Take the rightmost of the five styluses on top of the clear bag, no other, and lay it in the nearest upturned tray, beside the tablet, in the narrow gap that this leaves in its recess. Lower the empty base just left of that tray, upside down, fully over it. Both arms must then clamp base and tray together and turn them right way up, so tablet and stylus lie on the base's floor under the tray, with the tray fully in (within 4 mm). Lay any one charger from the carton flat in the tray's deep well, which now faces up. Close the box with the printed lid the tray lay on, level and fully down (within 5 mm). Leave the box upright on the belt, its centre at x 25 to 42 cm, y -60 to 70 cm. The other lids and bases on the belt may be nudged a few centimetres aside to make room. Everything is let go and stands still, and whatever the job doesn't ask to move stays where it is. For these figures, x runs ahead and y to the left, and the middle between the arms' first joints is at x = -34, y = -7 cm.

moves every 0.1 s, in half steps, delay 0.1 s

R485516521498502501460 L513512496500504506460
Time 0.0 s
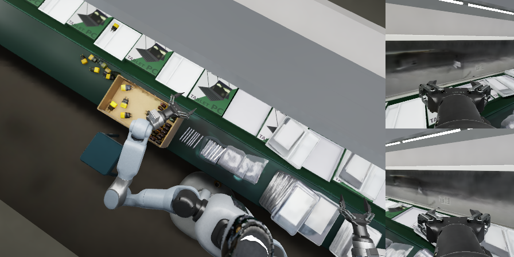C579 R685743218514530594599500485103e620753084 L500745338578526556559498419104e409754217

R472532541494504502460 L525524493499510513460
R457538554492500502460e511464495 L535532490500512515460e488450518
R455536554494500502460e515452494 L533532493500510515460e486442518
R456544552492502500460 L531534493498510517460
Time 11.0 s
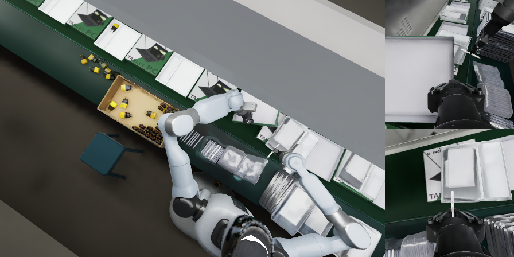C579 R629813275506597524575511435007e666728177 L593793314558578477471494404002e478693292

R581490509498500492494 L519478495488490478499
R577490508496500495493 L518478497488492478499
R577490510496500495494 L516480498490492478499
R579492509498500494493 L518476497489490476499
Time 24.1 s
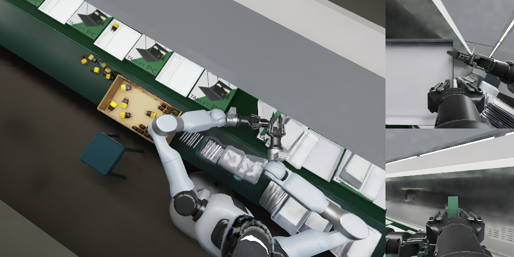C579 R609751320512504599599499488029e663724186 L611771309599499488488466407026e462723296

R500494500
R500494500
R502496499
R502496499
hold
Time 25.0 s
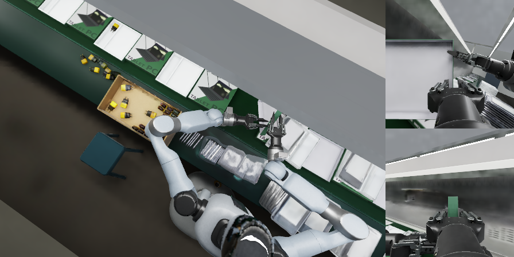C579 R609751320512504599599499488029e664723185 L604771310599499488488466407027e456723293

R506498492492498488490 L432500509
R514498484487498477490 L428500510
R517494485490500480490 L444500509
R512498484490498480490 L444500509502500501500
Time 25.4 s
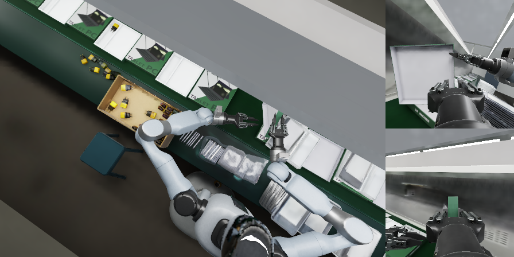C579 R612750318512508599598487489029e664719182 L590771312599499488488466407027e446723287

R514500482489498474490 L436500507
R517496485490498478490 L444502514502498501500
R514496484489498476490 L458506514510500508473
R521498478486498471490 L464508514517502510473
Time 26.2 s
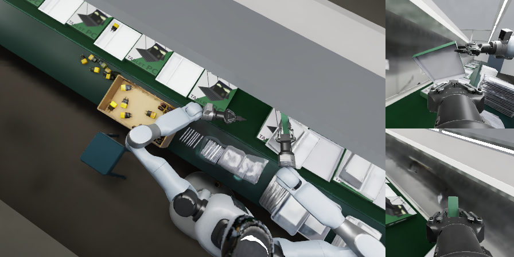C579 R619750309515522596585447499029e664707171 L577775317598516486488488401000e437721281

R527516472485498467490 L503512524534502518500
R532530466484498465490 L502516522532504518500
R535550463483498469490 L503512520530504517500
R534554464486498473490 L503512520527502515500
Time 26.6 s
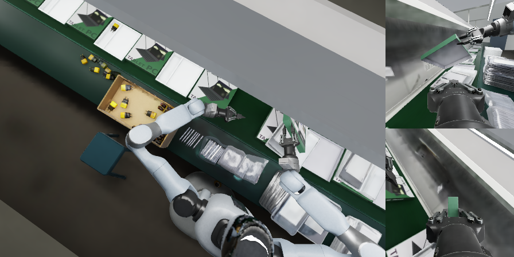C579 R625755303519528594569428507029e664703166 L578778321594532489485510402000e438718281

R527548472490500480490 L502510514520500511500e500500500
R525550472488500480490 L503510512520502511500
R531554469487500477490e492474500 L504512513524502512500
R531552469488500478490e490470503 L504508513522502511500
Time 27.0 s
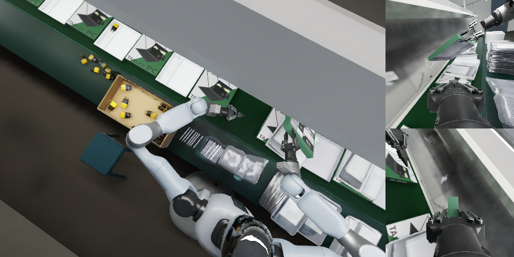C579 R632765297524532592557419514029e664701163 L578781325591541494483525405000e438717282

R527548472489498476490 L503508512520502511500
R531554469489498474490 L502512516523502514500
R529554469488500478490 L503510512520502513500
R525554472488500480490e489474526 L503508512522502513500
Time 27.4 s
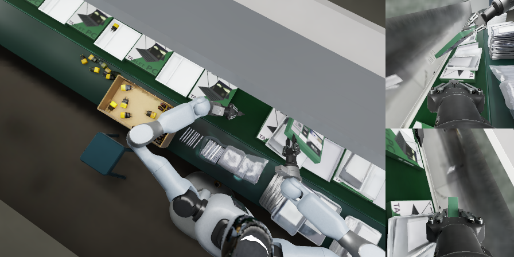C579 R638775291528535589543412521029e662698165 L578783328587550499478537410000e440715282

R522554475490498480490e486470539 L502514514527502513500
R519544480492500486490 L505508509520502511500
R515540487495500491490 L505508509518502512500
R509540493498500494490e492496539 L502508514520502511500
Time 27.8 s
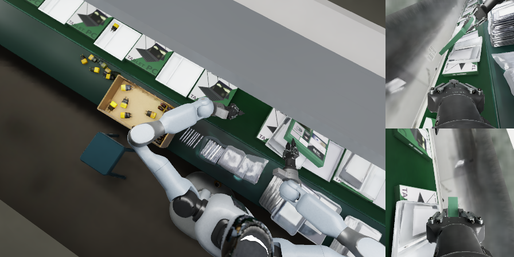C579 R641783287531536588533409525029e661695170 L578786330582557507473548417000e442712283

R509542493497500497490e489492544 L503508510519502509500
R507528496 L502506506512502507500
R508512498 L502508508515502510500
R504506499e489486522 L502510514522502513500
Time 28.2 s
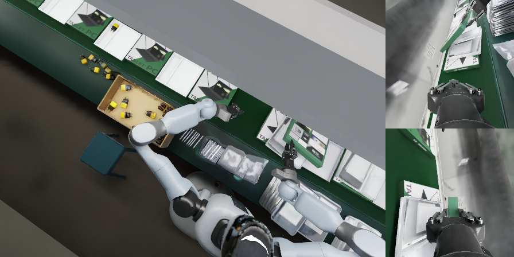C579 R642789286531537588532409526029e659694175 L579787333578562513468556424000e443710284

Re485480527 L503510510522502511500
L502510508517502510500
L503508510517502510500
L503506512519502509500
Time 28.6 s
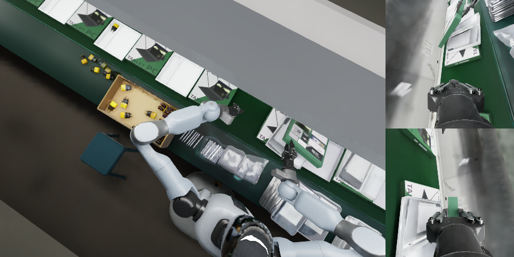C579 R642789286531536588532409526029e657691178 L579789336572565522461564434000e446708285

Re487484522 L500506508515502508500
Re487484520 L501504502507502504500
hold
hold
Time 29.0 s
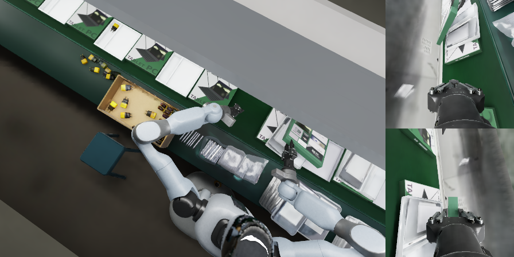C579 R642789286531536588532409527029e657690179 L579790336571566524459566438000e447707286

hold
hold
hold
hold
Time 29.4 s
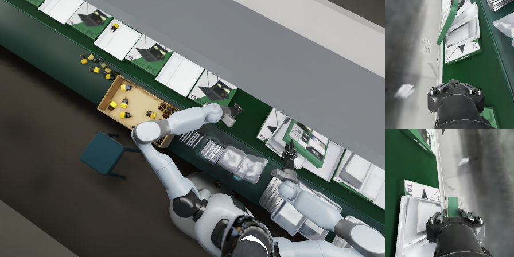C579 R642789286531536588532409526029e657690179 L579790336571566524459567438000e448707286

hold
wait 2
R496514501 L497526519499488504500
R492528502 L496550537498476509500
R492530500 L495548526498482509500
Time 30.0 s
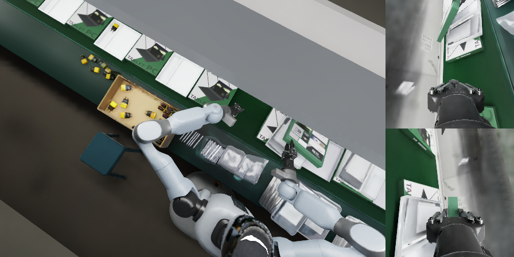C579 R641791287532536588532409526029e656691181 L579795340567568530463565434000e450707287

R492528502 L495546528498482507500
R493528504e494514537 L495554541498476507500
R492526502e491508536 L495548528498482507500
R490522503498500499490 L494546531500480508500
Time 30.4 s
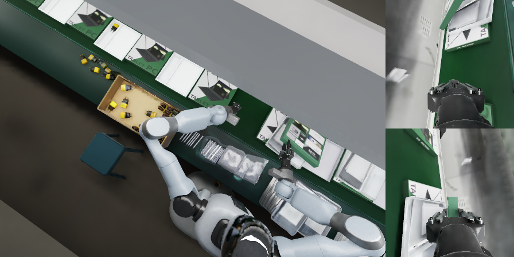C579 R640796287531536588532409526029e656694186 L577804346559572537468563429000e458708291

R490520503 L495552541500474508500
R488516503 L499548527498482507500
R489512505499500498490 L494548531498480507500
R487510506 L493554541498474509500
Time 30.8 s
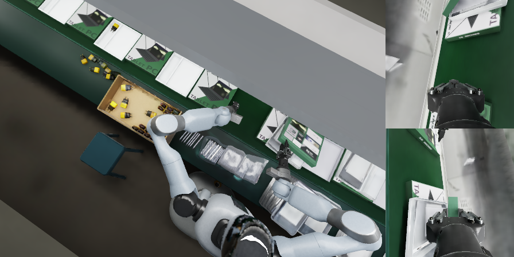C579 R638798288532536587531409526029e655696191 L576813353548574546477562425000e466710295

R487510504e487496527 L497548528498482507500e554504516
R488510503497500497490e481492530 L494546531500482506500e556502514
R488512503495498495490 L489552542500478508500
R492508502 L493544529500484506500
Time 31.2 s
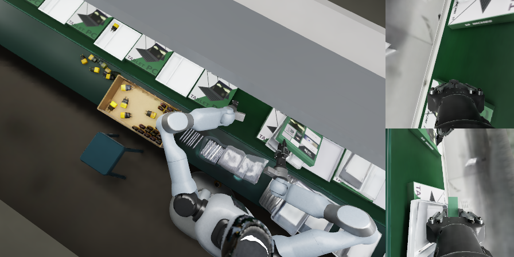C579 R636800289533537587529408528029e653696196 L575823359537577552485560421000e476712298

R492514500497500497490 L490546524499488504500
R489520497495500495490e482504534 L489552526499488504500e548506508
R483524492495500495490e478502539 L483554521499492502500e545500506
R485518492496500495490 L479540520
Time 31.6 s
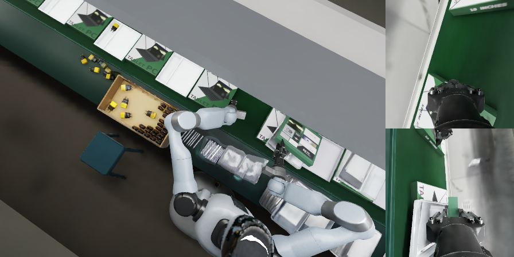C579 R635803289534538586526408530029e651697200 L574833363531578554489559420000e483715300

R483518484 L472526520
R479516477499500498490 L475520513
R477530475492498500506e487504522 L473510516e506488498
R477544477484496502500e480494524 L473506514e508482498
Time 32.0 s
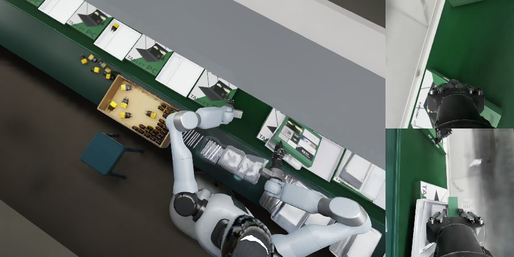C579 R633805286536537586524408530029e649698204 L569836366532578554489559420000e485715300

R480552479482494503500 L470502519
R481554478484496502500 L470502519
R483554478486498502506 L466502520
R485556477485498500500 L464502520
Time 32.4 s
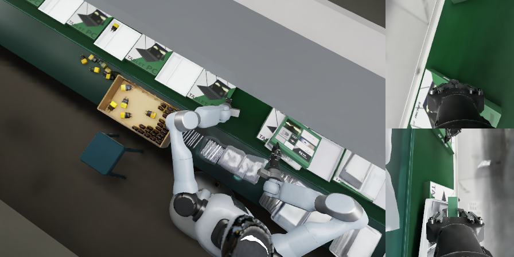C579 R630812284533544583523410538032e646698208 L566836369532578553489559420000e485713300

R486548481486498502514e487510522 L489490505501496502540e508484498
R489542482486498502510e488506518 L514478492501496502540e522476498
R495522489494500500506 L534456482501500502540
R498510494 L541444474500502500540
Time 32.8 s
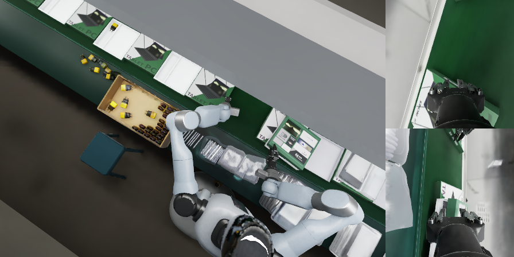C579 R628819282533550580523413544042e645700211 L567832368530579554489559420039e486709299

R499506496 L535450478500502500540
R494504487 L532456466501506498535
R490504478 L528454457503510497520e508452485
R489508474 L524460458501510498508e512450484
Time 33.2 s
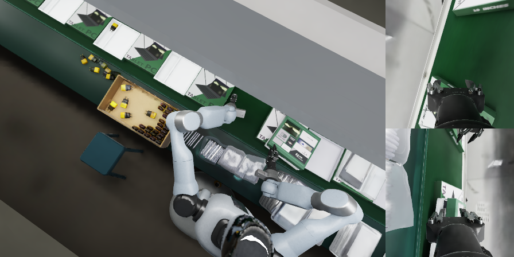C579 R627818280533549581522413544042e645701211 L573822362533577554487561422083e486703297

R490504472497500503500 L519468449506516498500
R491500469 L514476438507522496500
R491496474496500501500 L510486437505520496500
R494482479490500503460e488454487 L508488438505520496500e489474489
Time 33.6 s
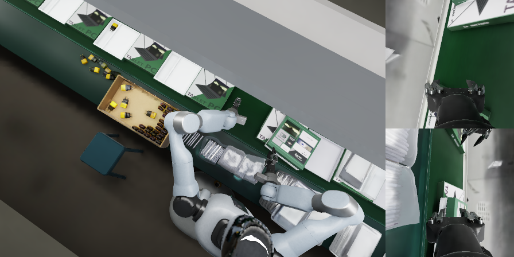C579 R626818276532550580523414545042e645698209 L576816352541574554479565427084e485695294

R498464484485500506460 L509486429507524496500e488472487
R498460492489498505468 L505488434508522498500
R512464507487502506488 L507488434507522496500
R528472519480506510500 L507486429507526496500
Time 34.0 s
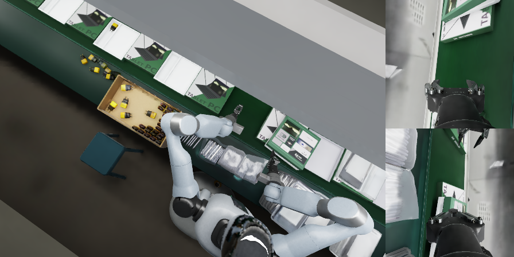C579 R626812273530560574527420554000e642686203 L579813340552569551469570436084e482691292

R531462531486506508500 L507490434505522496500
R542476540489508505500 L506490440505520496500
R550496544487510506500 L508488440507522496500
R557498555487510506500 L508488438507522496500
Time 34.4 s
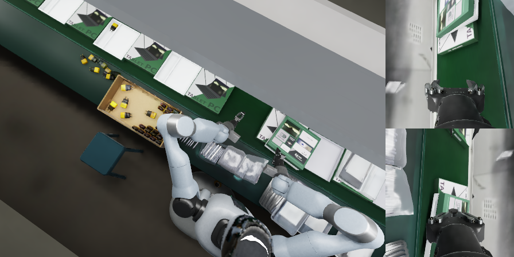C579 R634808280531570565534428561000e639676198 L580810328561565545461575446084e479689291

R537496537493506504500 L505494459503514497500
R537498537492506502500 L511498464503514497500
R542510538487508506500 L520496459505518495500
R555504555487510506500e502514514 L522500446505520495500e499510504
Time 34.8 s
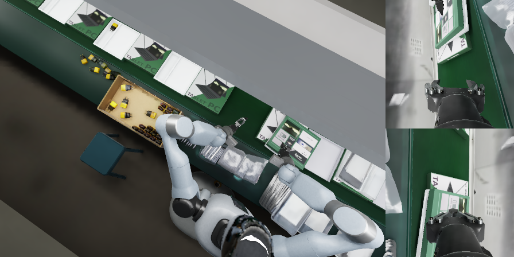C579 R642808289531575558539434564000e637675199 L583808319569561540457578455084e479689290

R542504538491508505500e508516508 L514504461503514497500
R542504538493508504500 L521508465501514498500
R548510539487510506500 L533506462503520495500
R556506551487510506500 L542510455505522495500
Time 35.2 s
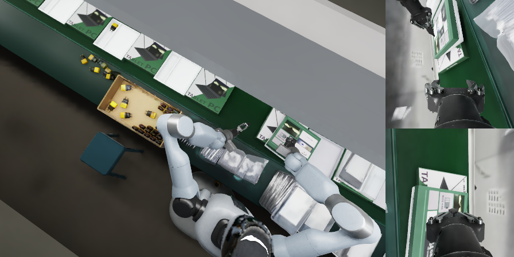C579 R653809298532582548546442567000e637679203 L590809310576557531454581464084e481691292

R540502541493508504500 L527508472503514495500
R542506538491508505500e510530520 L529510471503514495500
R544514540485508506500e510542528 L538510467505518495500
R558508552487510506500 L544512457505522495500
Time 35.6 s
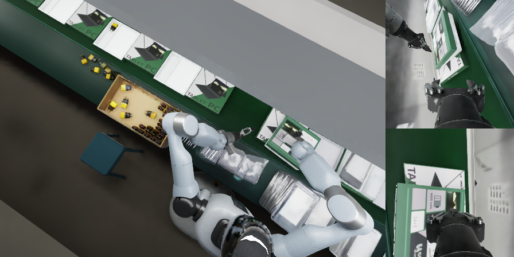C579 R660810305531586541551449569000e636683208 L595810304580554525453583471084e486693293

R544504540493506504500 L529508471503516495500e513520509
R542508538493504504500 L530510473503516495500e513522509
R546520539488504508500 L537510467503518495500
R553520548488504508500e505576542 L543510461503520495500
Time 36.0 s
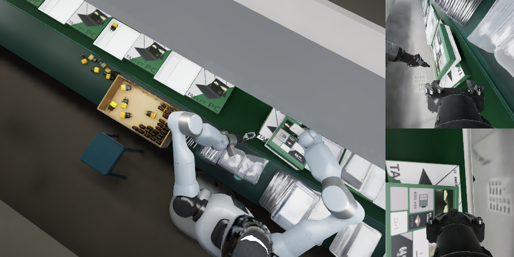C579 R669813314528591532555458572000e636693216 L604812296586550514453586481084e491697295

R546510537491504505500e511564526 L532508473503514495500
R538510531493506506500 L525508478503512497500
R532512526493502506500 L523508479503512497500
R528514525495500505500 L523504479501510498500
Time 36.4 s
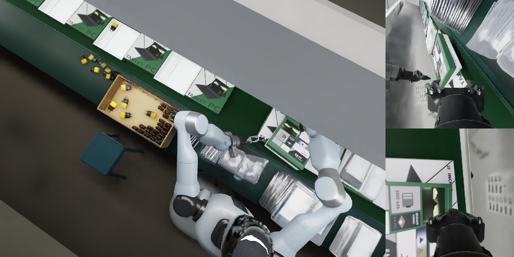C579 R676814320524593527558464573000e635704222 L609813291588547507454588488084e497699296

R528512517495502504500 L519506484501508498500
R520510513e502552514 L517504485501508498500e505514505
R514510513497500503500e505548509 L511504489499506498500e501514504
R508512508498502507500 L510504491499504498500
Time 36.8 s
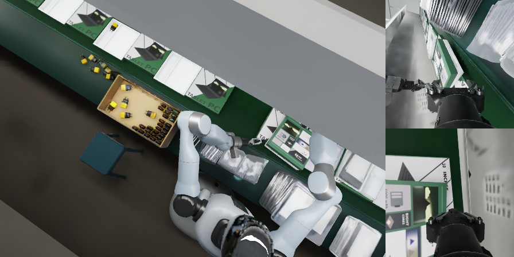C579 R679815323523594525558466574000e634712225 L612813288589546503454588491084e499701296

R514508506 L509504493500504500500
R509508510497500503500 L510504491500504500500
R508510508e486552518 L510502491501504498500
R509508504 L507502494
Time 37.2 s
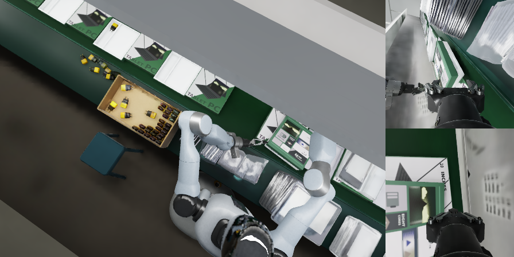C579 R681816325522595523559468574000e633718227 L613813287589545501455589493084e500702297

R502506499 L503504497
R499506496e497514503
R497506497e497514503
R496508495e497512503
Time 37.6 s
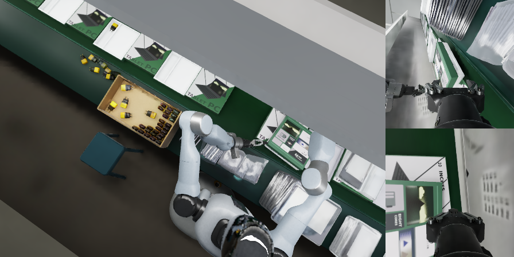C579 R682816326522595524559468574000e633721228 L614814286589545501455589493084e500702297

R498508494
R499506496e497510503
Re497510503
hold
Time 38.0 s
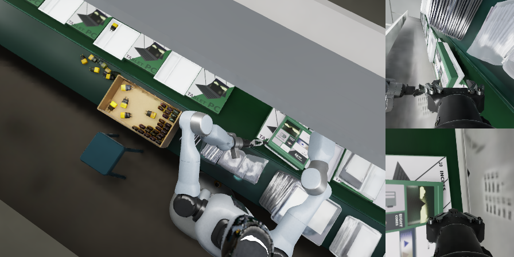C579 R682817326521595523559469574000e633722228 L614814286589545501455589493084e501703297

hold
hold
R507518502503502497500 L525516501502508491500
R512534507508502492500 L550534501503516482500
R507532502507500494500 L535534505503510489500
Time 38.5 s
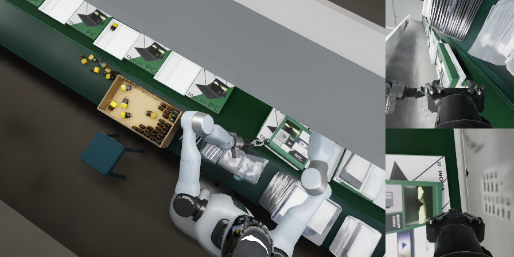C579 R684819327525593526559464572000e633722228 L619816285592539496461592496084e504707298

R494534493 L532528510502506493500
R494536493 L544524502502508491500
R487534485 L548528499502506493500
R481528478e527494476 L542526501
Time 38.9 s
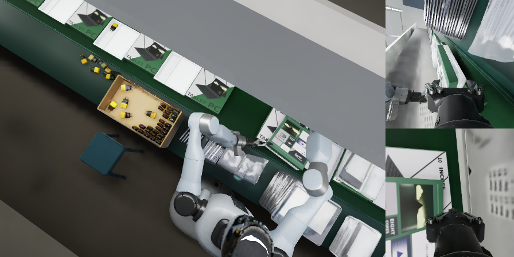C579 R682827324525593527558463572000e636722225 L627822286594534492466594499084e511718299

R480512479e530484473 L537518500
R477502486 L531514500e506528500
R477498484 L516508504e493522504
R476500480 L503504503
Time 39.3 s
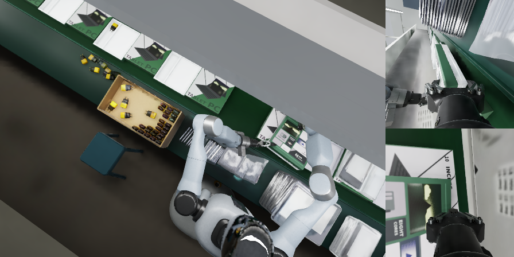C579 R680827321526593528559463572000e640719222 L633825285594534491466594500084e514722298

R474504474 L497502505
R471506471 L497502503
R467508470
R464510468
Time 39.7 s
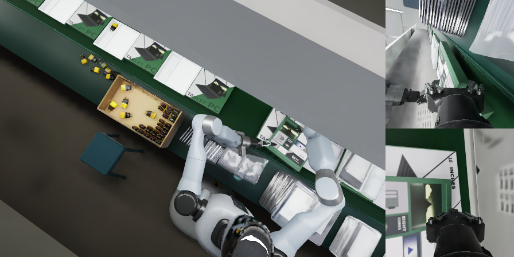C579 R677826317527592528558461571000e644714217 L633825286594534492466594500084e513723299

R462510467e518486476
R462512467 Le488508503
R480500479497498503540 Le487508504
R497488488497498503540
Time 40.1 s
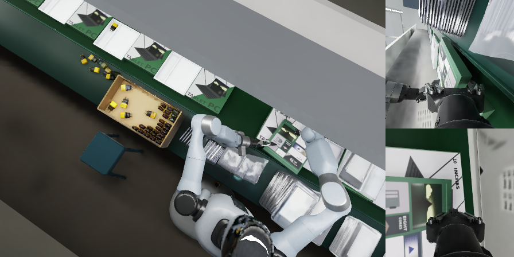C579 R674825314526592529558461572014e646711213 L632825286594534492466594500084e512724299

R513472486497500503540 L488508495500500500475
R519470478497500503535 L479516491500500500475
R520470482498500501522 L476518490500500500481
R518472489500500500512 L489508491500500500494
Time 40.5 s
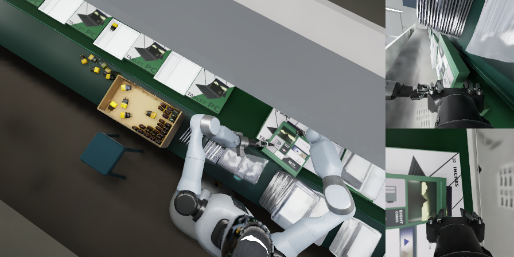C579 R677820311525593527559463572055e647708212 L630827285594534492466594500061e511725299

R513474494 L495504495
R514478492
R513484494
R509486495e495482497
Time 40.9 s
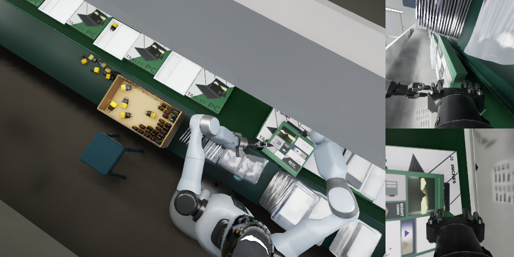C579 R679816309524593527559464572058e648705210 L629827284594534492466594500060e511725299

R509486495e494482500
R510482497
R506484498
R503490497
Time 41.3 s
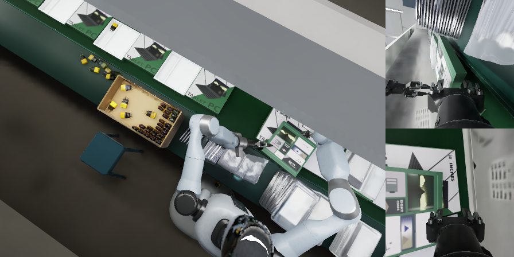C579 R681813309525593527559463572058e647703209 L629828284594534492466594500060e510725299

R504496499
hold
hold
hold
R516492475511494501500 L500500500500502500460
